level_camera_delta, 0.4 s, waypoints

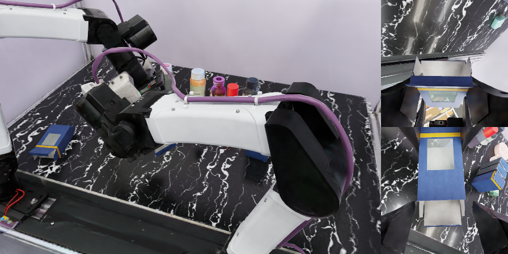R -68 457 542, 12 47 88, 85 -51 15, 86. L -82 475 643, 50 86 -10, 86 -48 16, 62. Camera 651, 0 63 78, 100 0 0

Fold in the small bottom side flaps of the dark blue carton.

R500503493497498500501 L500500500500500500495
